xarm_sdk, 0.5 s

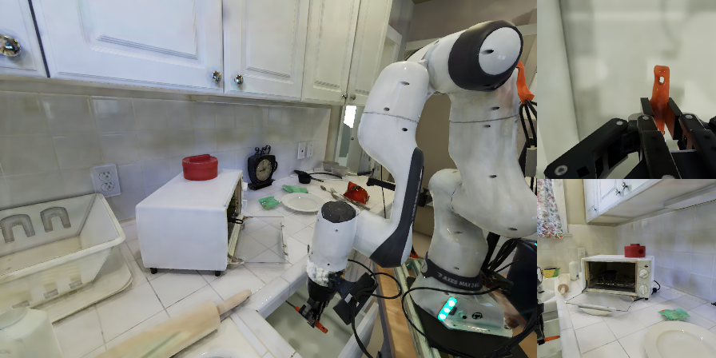R 333 175 -93, 4 -7 -100, 45 89 -4, 17. Camera 333 632 447, 29 -90 -32, -94 -32 5
arm.set_servo_cartesian([333.2, 174.6, -92.6, -177.4, 3.8, 153.4])
arm.set_gripper_position(168)

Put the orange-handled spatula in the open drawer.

arm.set_servo_cartesian([328.3, 186.0, -140.5, -178.8, 7.4, 152.9])
arm.set_gripper_position(1)
